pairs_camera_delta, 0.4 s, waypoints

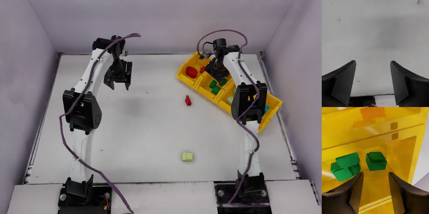R 304 -145 1120, 11 17 98, 70 -71 5, 42. L -180 -92 1001, 3 34 94, 100 2 -4, 60. Camera 952, 1 -51 -86

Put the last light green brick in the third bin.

R: position x=-25 y=+4 z=-92 rotation rx=+1.4 ry=-2.3 rz=-1.8 grip=+1 | L: position x=+0 y=+0 z=+0 grip=+1
